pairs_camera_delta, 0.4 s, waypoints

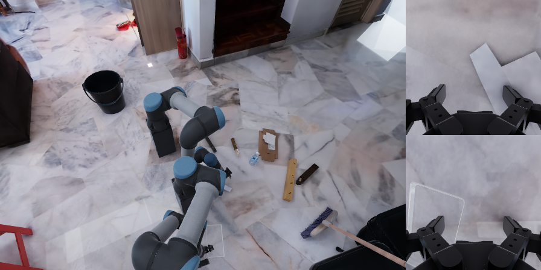R 2 690 1265, 24 52 82, -92 39 3, 85. L 155 327 1522, 38 63 68, -79 61 -12, 85. Camera 1451, 0 -60 -80

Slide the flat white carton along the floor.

R: position x=+0 y=+0 z=+0 | L: position x=-26 y=-9 z=-2 rotation rx=-1.2 ry=-3.6 rz=+0.3
